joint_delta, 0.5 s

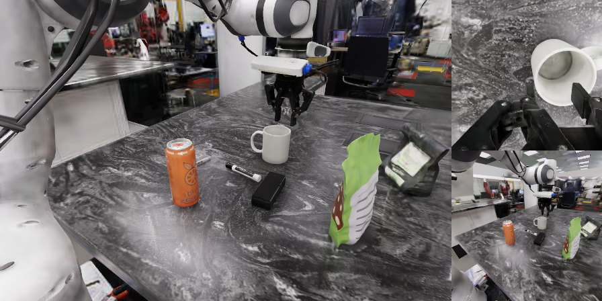R joints -2 14 -1 -93 2 107 -5, 639 -29 136, -1 1 -100, 1 100 1, 45. Camera 15 -350 397, 66 59 -47, 65 -76 -3

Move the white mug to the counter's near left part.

R495518496521494503488501
